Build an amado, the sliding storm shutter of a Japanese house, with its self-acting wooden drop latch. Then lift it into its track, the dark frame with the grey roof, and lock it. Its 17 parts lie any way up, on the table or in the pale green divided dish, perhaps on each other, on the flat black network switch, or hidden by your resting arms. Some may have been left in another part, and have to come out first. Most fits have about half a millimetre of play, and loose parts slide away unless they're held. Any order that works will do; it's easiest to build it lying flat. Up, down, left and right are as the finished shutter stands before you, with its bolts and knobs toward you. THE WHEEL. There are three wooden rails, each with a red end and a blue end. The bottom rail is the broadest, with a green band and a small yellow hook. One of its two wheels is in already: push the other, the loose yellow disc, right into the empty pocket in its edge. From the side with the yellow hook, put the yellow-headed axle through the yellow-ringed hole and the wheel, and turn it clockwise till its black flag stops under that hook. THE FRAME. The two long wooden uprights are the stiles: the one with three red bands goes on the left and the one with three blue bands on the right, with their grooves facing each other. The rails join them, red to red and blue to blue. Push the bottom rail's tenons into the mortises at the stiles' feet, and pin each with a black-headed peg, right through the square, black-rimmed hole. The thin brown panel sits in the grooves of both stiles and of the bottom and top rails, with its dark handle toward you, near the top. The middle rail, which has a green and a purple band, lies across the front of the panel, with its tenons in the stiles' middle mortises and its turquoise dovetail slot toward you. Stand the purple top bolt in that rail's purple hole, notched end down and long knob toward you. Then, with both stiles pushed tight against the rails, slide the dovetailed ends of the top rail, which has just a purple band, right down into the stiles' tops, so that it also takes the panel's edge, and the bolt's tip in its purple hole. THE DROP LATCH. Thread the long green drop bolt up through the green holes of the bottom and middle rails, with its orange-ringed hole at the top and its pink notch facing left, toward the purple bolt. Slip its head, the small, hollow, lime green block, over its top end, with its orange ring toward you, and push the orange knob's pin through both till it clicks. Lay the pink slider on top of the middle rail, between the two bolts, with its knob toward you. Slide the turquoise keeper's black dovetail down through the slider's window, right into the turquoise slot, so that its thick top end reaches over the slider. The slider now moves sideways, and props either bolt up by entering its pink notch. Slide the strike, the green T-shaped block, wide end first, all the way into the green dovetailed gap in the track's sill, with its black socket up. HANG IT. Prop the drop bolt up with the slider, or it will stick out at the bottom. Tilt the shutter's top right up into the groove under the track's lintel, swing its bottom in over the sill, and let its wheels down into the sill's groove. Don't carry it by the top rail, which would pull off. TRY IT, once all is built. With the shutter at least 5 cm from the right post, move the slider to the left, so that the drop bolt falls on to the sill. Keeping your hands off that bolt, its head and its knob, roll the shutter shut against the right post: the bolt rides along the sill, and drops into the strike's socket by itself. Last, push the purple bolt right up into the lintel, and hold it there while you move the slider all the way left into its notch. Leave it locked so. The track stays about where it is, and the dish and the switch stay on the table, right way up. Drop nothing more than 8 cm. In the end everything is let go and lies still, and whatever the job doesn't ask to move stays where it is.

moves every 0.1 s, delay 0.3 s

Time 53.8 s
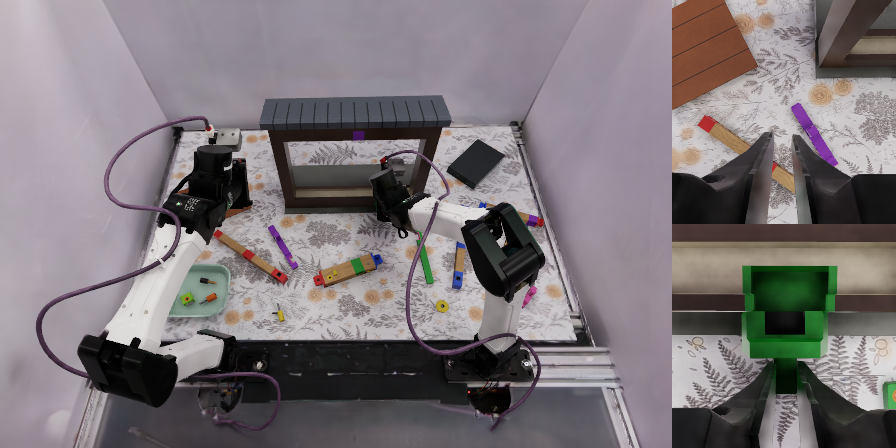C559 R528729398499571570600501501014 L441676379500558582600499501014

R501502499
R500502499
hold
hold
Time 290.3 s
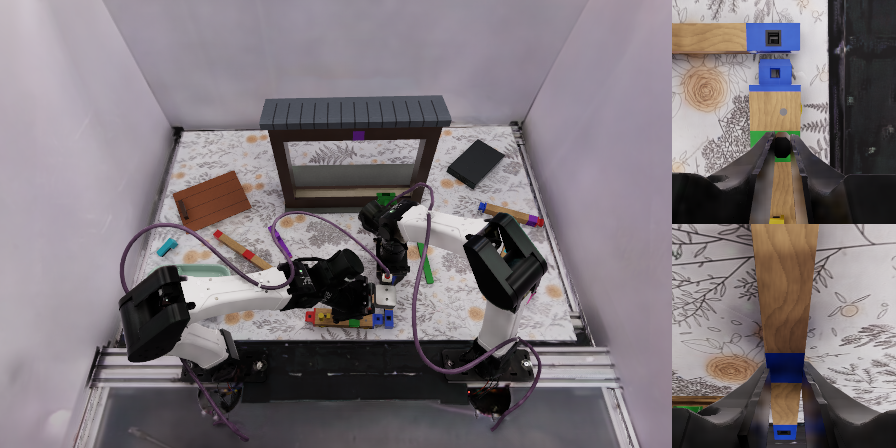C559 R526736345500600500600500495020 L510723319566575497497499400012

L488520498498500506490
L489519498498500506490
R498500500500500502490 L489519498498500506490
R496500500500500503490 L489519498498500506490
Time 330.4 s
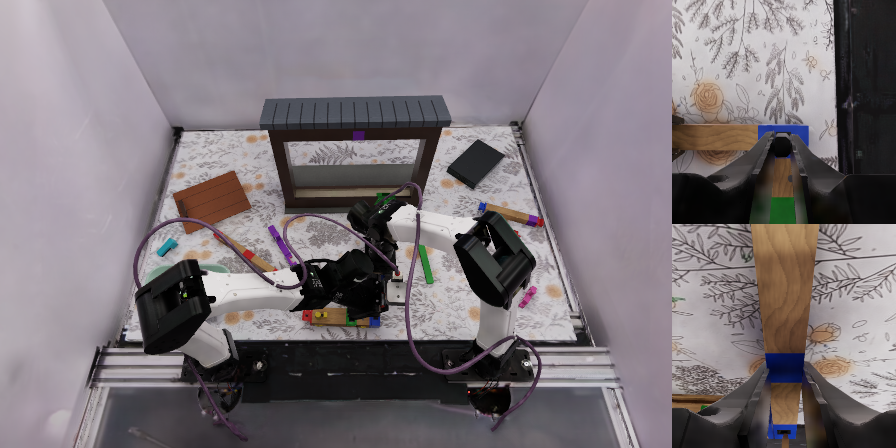C559 R518736346496600500600504495020 L521723321575566498497500400012

L498505499
L497505499
L497505499
L497505499
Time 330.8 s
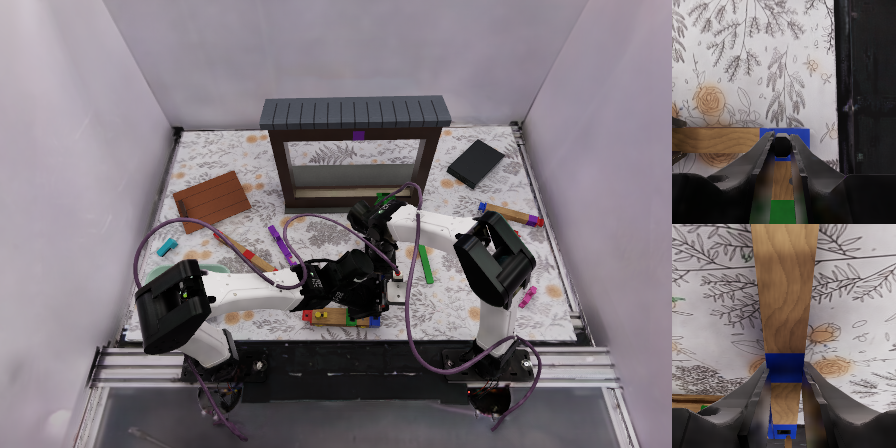C559 R518736346496600500600504495020 L521722321575566498497501400012

L497505499
L497505499
L497505499
L498504499
L499503500
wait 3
L500503500
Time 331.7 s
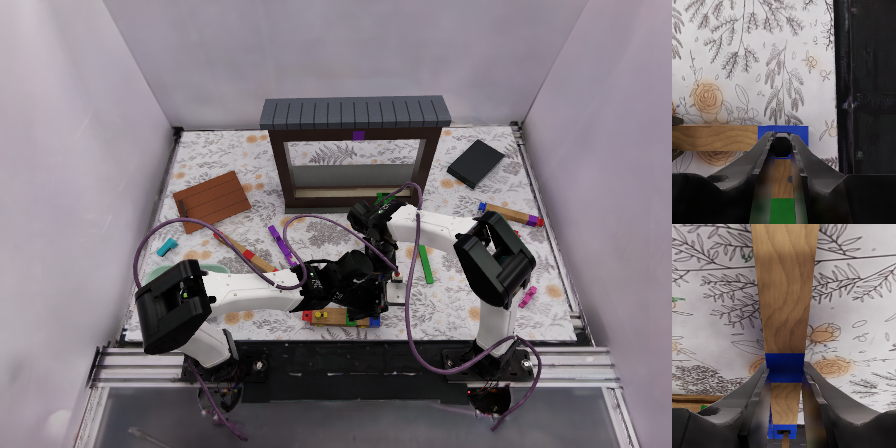C559 R518736346496600500600504495020 L520723321575566498497500400012

L499504500
L499504500
L499503500
hold
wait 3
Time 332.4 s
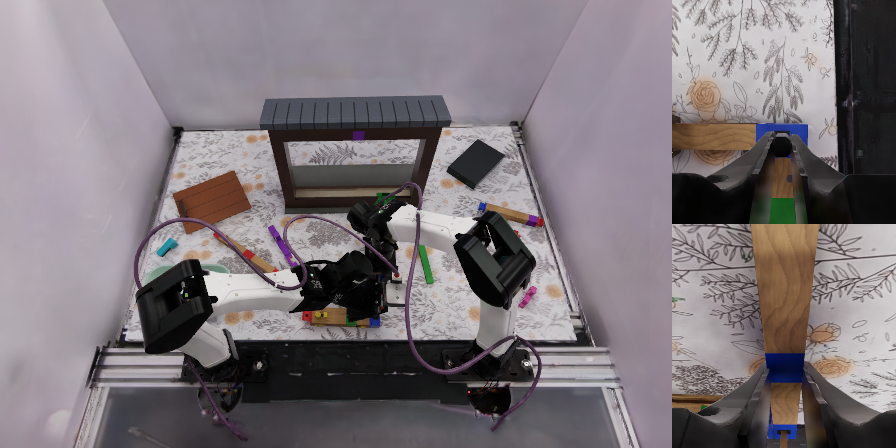C559 R518736346496600500600504495020 L520724321574567498497500400012

L500501499
L500502499
hold
hold
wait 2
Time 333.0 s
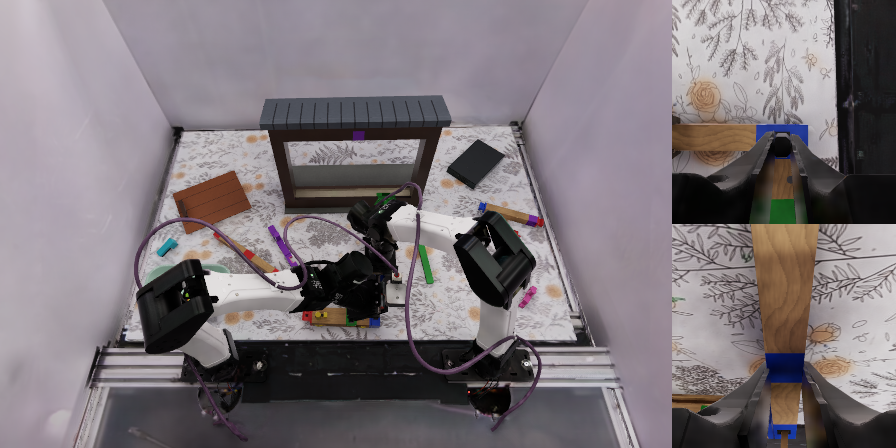C559 R518736346496600500600504495020 L520724321575567498497500400012

L501501500
L501503500
L501503500
L501503500
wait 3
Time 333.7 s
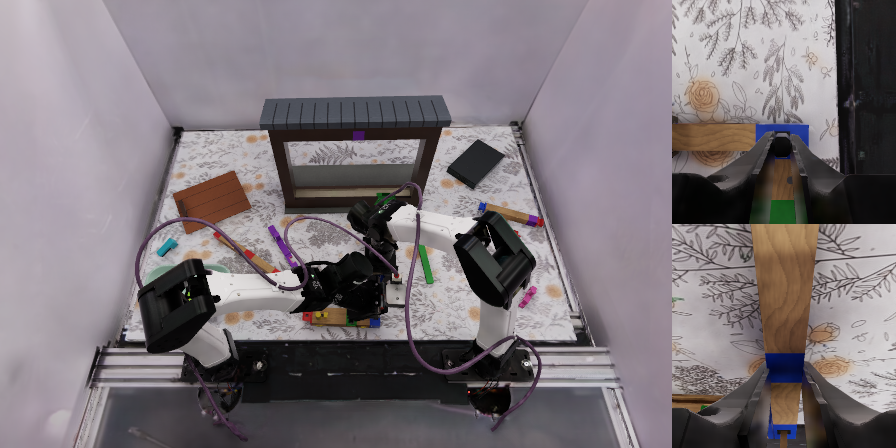C559 R518736346496600500600504495020 L520725321574567498497500400012

L501501499
L501503499500501500490
L501505499
L501507498
L501506498
L500505498
L500504498
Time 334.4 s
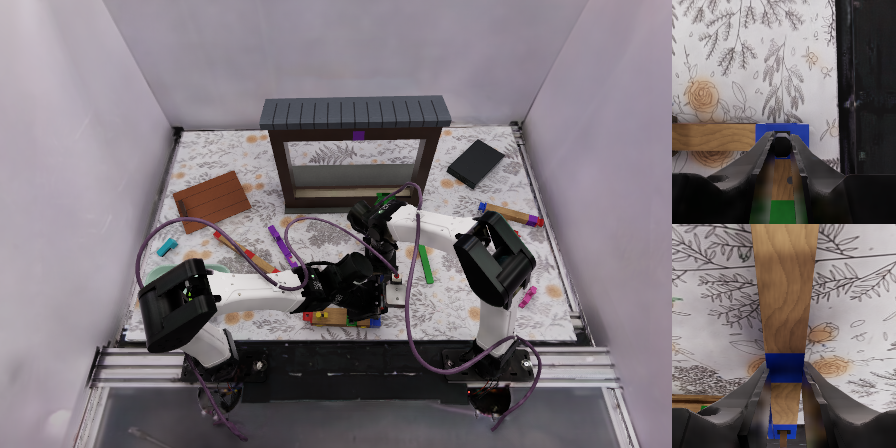C559 R519736346497600500600503495020 L520726321575567498497500400012

L500502498
L500502498
L500502498
L500502498
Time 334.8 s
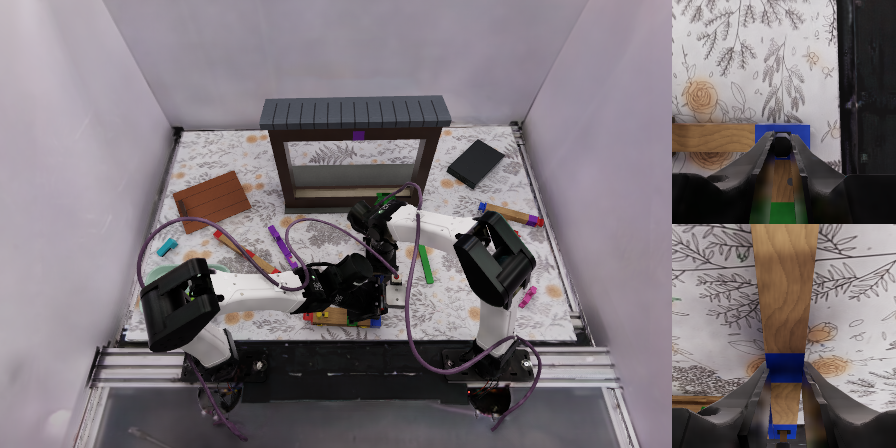C559 R519736346497600500600503495020 L520727321575567498497500400012

L500502498
L500502498
L499501498
L499501499
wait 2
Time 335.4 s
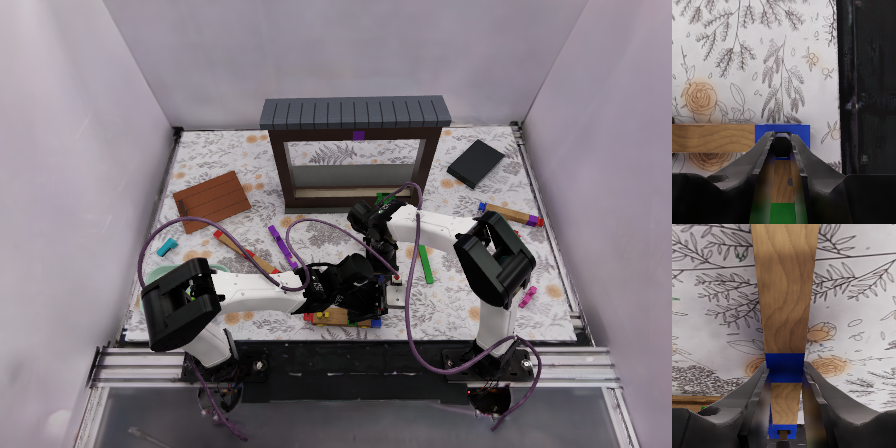C559 R519736346497600500600503495020 L521727321575566498497500400012

hold
L500503500
L501506500500499501490
L501507501
L501506501
L501503501
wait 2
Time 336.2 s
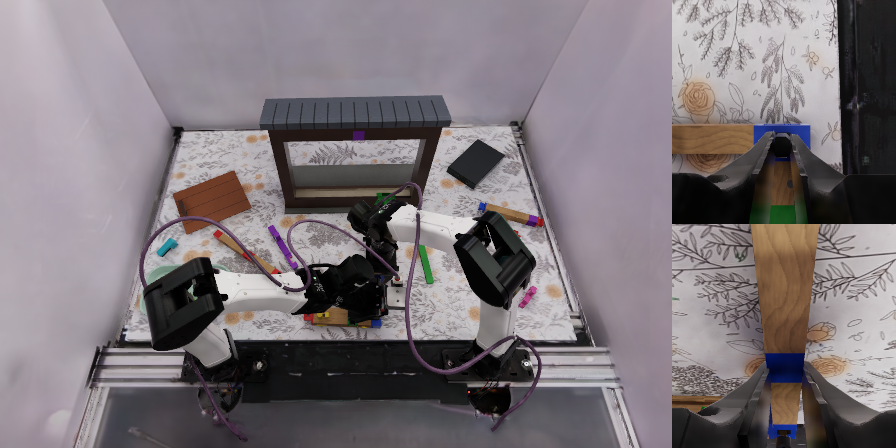C559 R519736346497600500600503495020 L521728321574567498497500400012

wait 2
L500500500
L500500501500500500528
L500500501500500500528
L500499501500500500526
L500498501
L500496501
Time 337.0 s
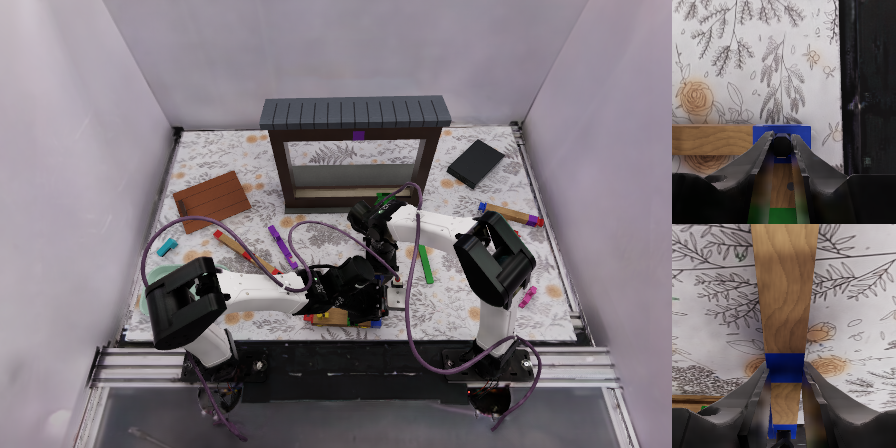C559 R519736346497600500600503495020 L521729320574567498497501400025

L500496501
L500497501
L498491501
L495486501
L490475501
L486466501
L488472501
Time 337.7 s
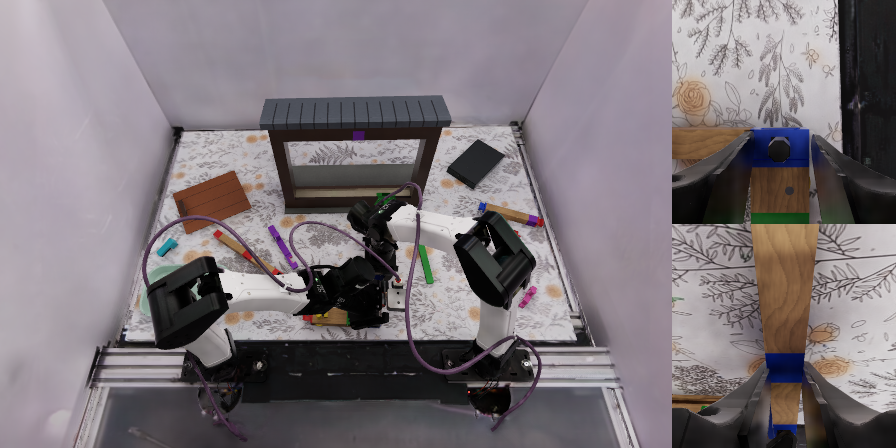C559 R518736346496600500600504495020 L521729320574568498496500400039

L493481502
L497491502
L498497501
L500495502
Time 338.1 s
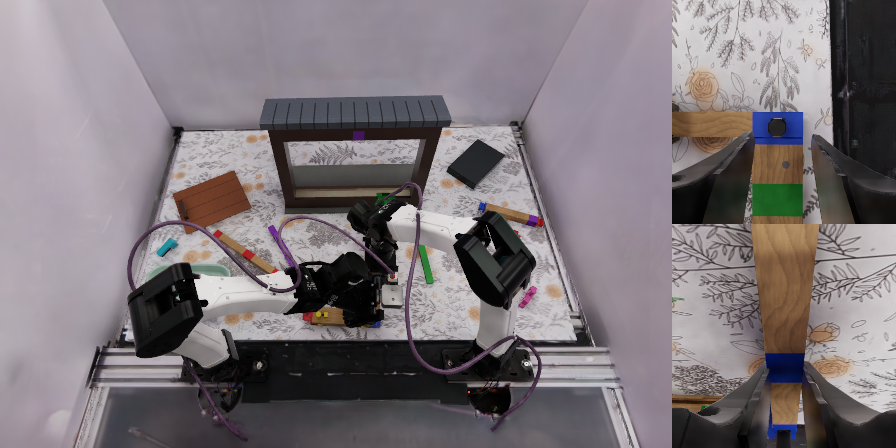C559 R518736346496600500600504495020 L518722320575566499497501400039

L501494502
L502494503
L502495502
L501498501
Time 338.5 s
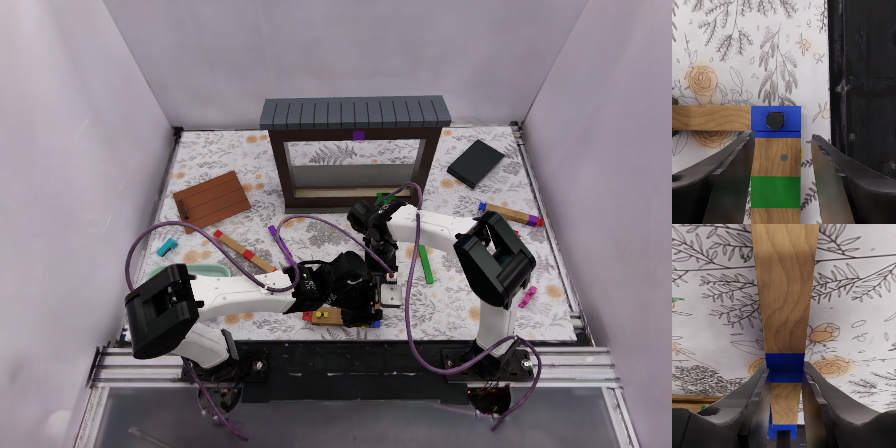C559 R518736346496600500600504495020 L517722320574568498497500400039

hold
hold
hold
hold
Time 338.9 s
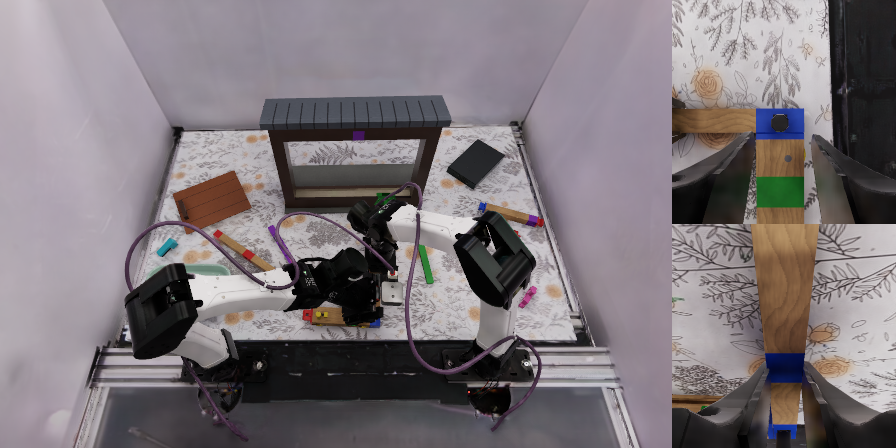C559 R518736346496600500600504495020 L517721320574567497496500400039

R504500500 L475496507501490498500
R508500501 L449491514502480497500
R511500501 L425489521503470496500
R514500502500498500490 L416489525504465495500
R515499502 L416496528503463497500
R517499502501497499490 L414507529501462500500
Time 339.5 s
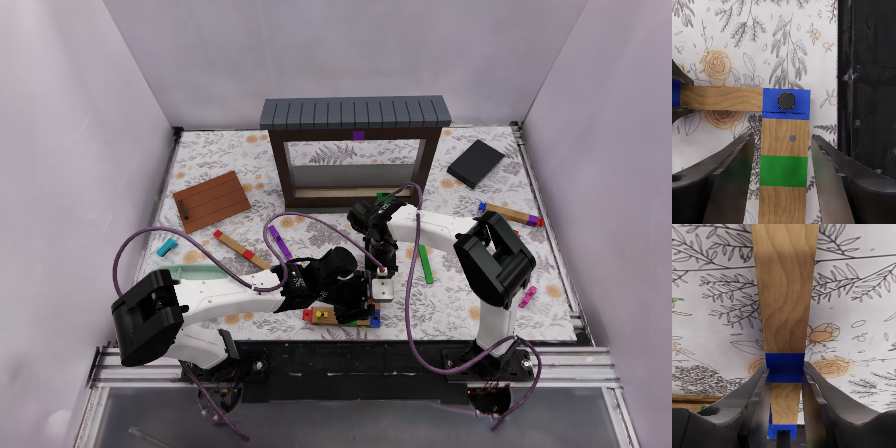C559 R519736346496600500600504494020 L510718322576565504504502400039

R518499502501496499490 L413514530499462501500
R519499502501496498490 L413517529499463501500
R520499501501495498490 L414519530498464501500
R520499501501495498490 L418520528498466501500
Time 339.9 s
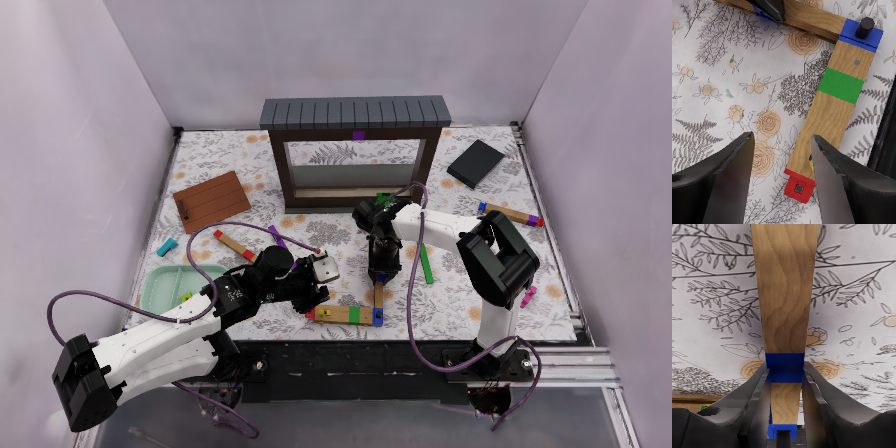C559 R521736347494600500600506493020 L483709334574553540543508410039

R521499501501495498490 L423522528498470500500
R521499501501495498490 L429521528500473498500
R517499501501496498490 L433519532502475497500
R513499500501496498490 L438515537504476496500
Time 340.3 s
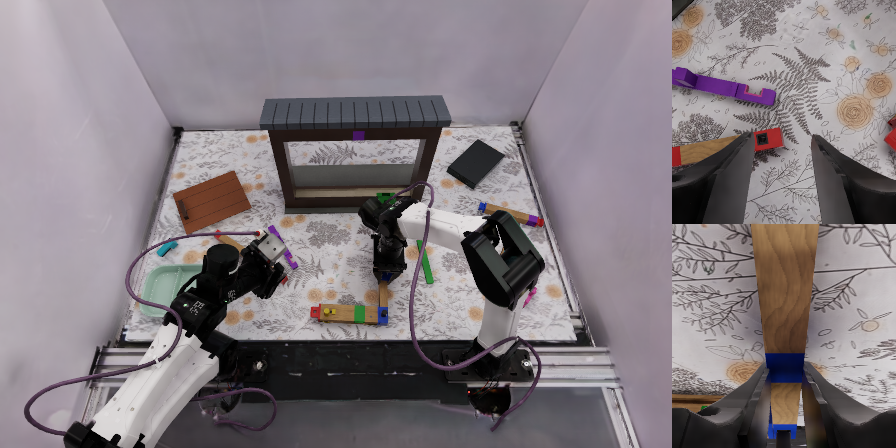C559 R524736348494600500600506495020 L454709347550549571578509438039

R510499499501497498490 L440512545507476496500
R509499498501497498490 L439509551510475497500
R509499498501497498490 L437506555513473498500
R509499498501497498490 L434502559516470498500
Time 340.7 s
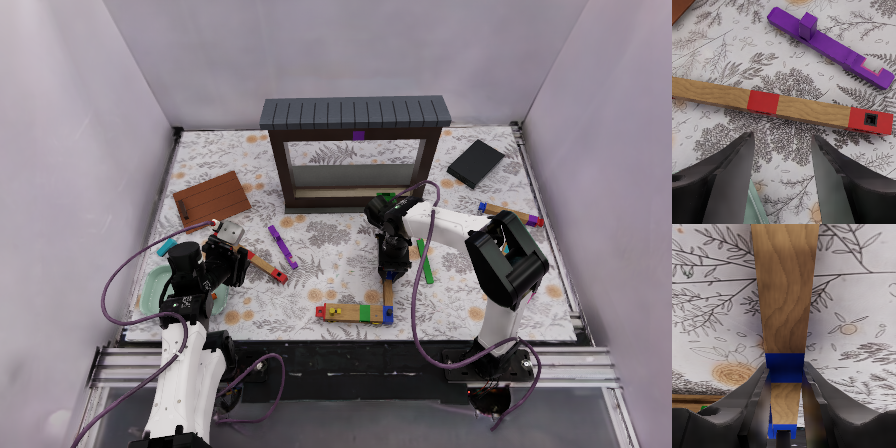C559 R526736348494600500600506496020 L431714357526549583594506467039

R508499499501497498490 L430499562517467500500
R506499500 L427497563519464501500
R503499501 L426492565520463502500
R502499501 L423482570523462504500
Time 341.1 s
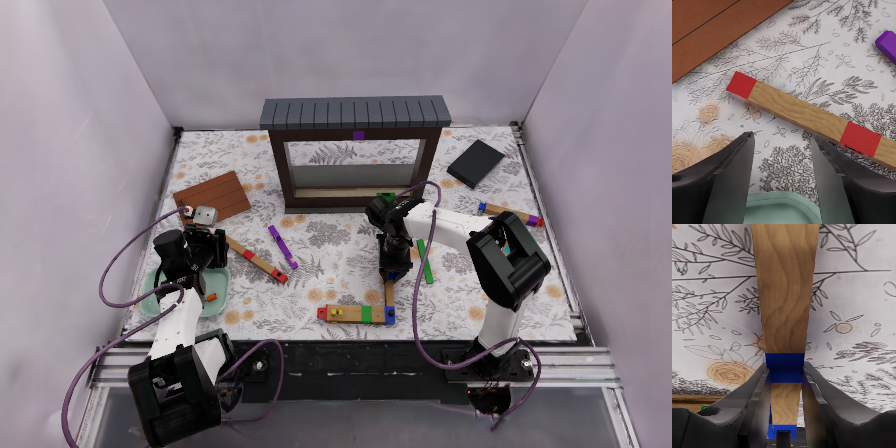C559 R527736348494600500600506497020 L416720369509547588599503488039

L421474574526461505500
L422477572525461505500
L444479548521470504500
L466478525516480503500
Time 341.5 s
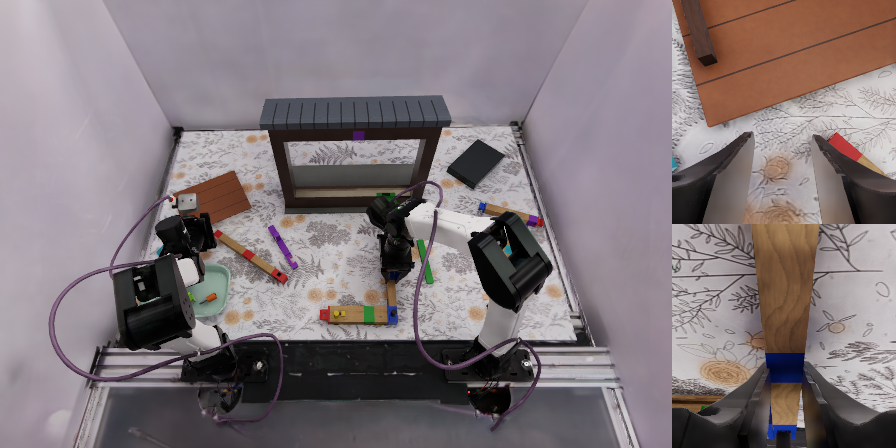C559 R528736348495600500600505499020 L398729386483544588598502518039

L484477506513488502500
L492479503510492502500
L495483502508494501500
L496486501507495501500
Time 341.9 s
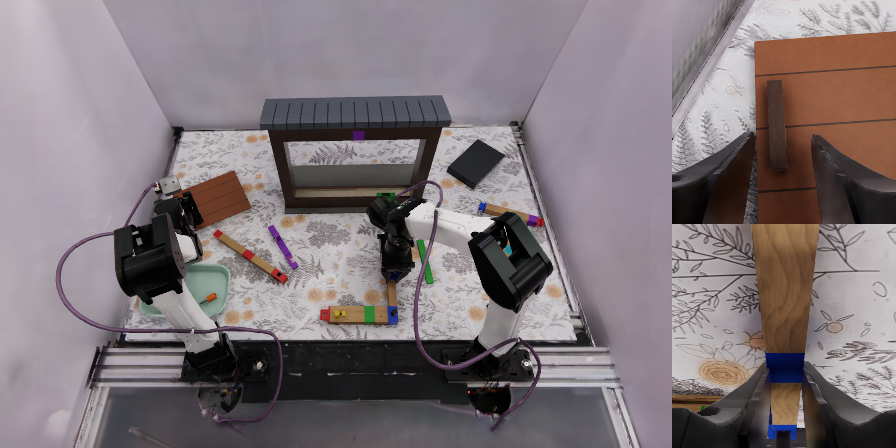C559 R528736348495600501600505499020 L382728401460532586591502542039

L498488501505497501500
L500491501504498501500
L502495500
L502498499
